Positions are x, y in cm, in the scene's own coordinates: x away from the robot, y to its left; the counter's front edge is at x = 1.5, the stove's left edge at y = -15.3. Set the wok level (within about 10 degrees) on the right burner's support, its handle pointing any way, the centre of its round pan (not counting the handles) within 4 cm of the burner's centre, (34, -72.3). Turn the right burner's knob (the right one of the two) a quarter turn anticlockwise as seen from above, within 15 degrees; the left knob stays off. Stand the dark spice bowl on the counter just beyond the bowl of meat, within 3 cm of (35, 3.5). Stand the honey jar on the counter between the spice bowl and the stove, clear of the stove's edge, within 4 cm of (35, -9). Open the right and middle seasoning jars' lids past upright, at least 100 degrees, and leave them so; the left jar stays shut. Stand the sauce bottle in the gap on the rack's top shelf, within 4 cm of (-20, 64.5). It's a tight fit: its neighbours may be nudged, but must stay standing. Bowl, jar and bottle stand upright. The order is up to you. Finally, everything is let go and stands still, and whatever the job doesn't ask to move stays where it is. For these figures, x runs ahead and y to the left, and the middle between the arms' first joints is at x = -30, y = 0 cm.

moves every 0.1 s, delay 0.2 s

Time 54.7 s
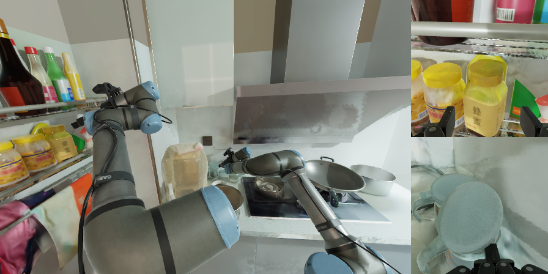C518 R521663551428556541543489590001 L375526394406534494493500600071

R499489482502494504500
R500494477501497501500
R500493476
R501499476
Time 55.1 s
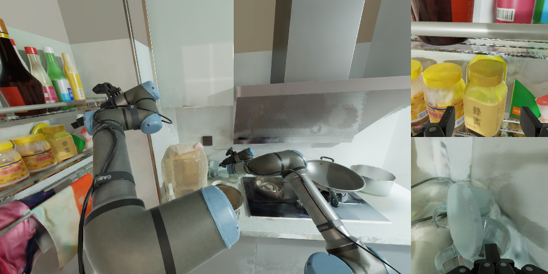C518 R520660545421550536536488593001 L375526394406534494493500600071

R500502477
R504499484
R508494490
R512488494499503500500
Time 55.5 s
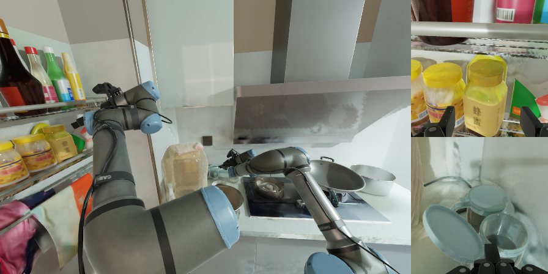C518 R521661537421550537536488593001 L375526394406534494493500600071

R514486491498505500500
R508484489495511499500
R503483488493515498500
R497483487490520497500
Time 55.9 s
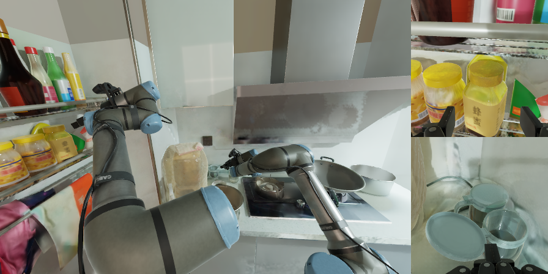C518 R525658534424551540541490591001 L375526394406534494493500600071

R496482487490520497500
R496484489492517497500
R498487491494513498500
R498492495497507499500
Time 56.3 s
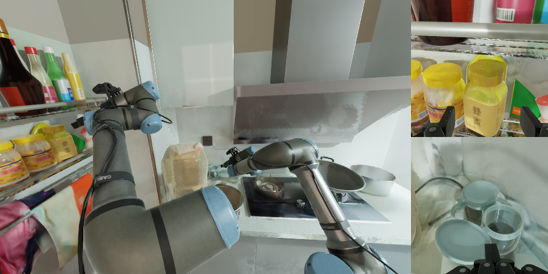C518 R524652530437559550561499579001 L375526394406534494493500600071

R499495497499503500500
R499498499
R499498499
R499497499
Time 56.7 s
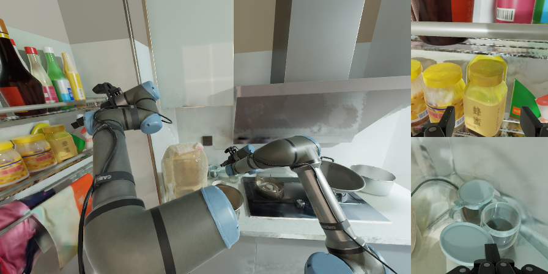C518 R524651529441561552566501575001 L375526394406534494493500600071

R499497500
R500498500
hold
hold
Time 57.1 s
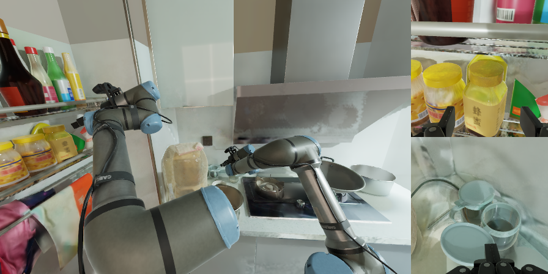C518 R524651528440561552566500575001 L375526394406534494493500600071

R509495489499503499500 L489500499500501501500
R518491479498507499500 L478501498500503502500
R531484463498512498500 L470502497500503502500
R537482456497514498500 L471502497
R542480450497515498500 L473502498
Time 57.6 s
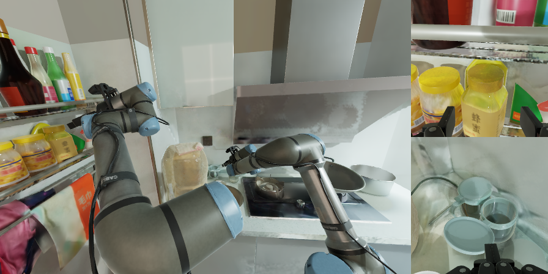C518 R529648522445563555571501570001 L369526393405532497496500600071

R543480450497515498500 L475503498500501500500
R543480449497516498500 L485503500
R544479449497516498500 L493502500
R544479450496516498500
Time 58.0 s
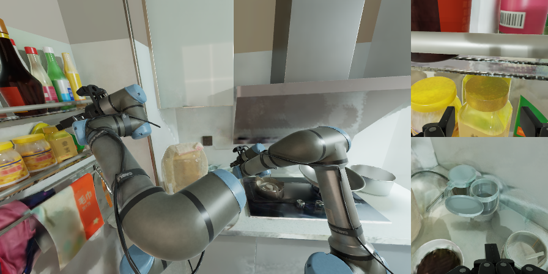C518 R545641504458567562583501555001 L360527392405532498497499600071

R545479450496515498500
R546478451496514498500
R547479452496513498500
R549478455496512499500
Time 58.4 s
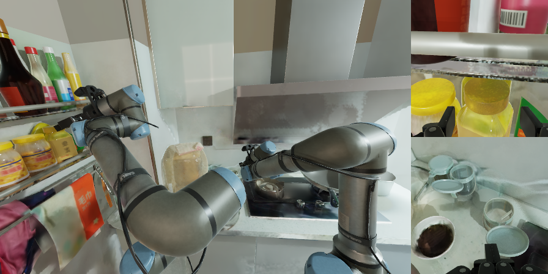C518 R561633486472571565592501538001 L360527393405532498497499600071

R550478456496511499500
R552477457495510499500
R552477458495509499500
R553476459495509500500
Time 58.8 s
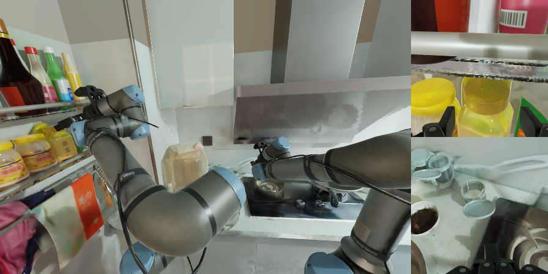C518 R579625469483574565597501525001 L360527393405532498497499600071

R552477459495509500500
R552477459494509499500
R552476459494509499500
R552475459495509500500
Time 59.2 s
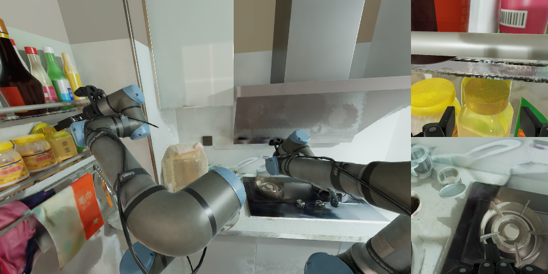C518 R598616454491579561599501513001 L360527393405532498497499600071

R552476459495509500500
R552475460495508500500
R552476460495508499500
R552475460495508499500
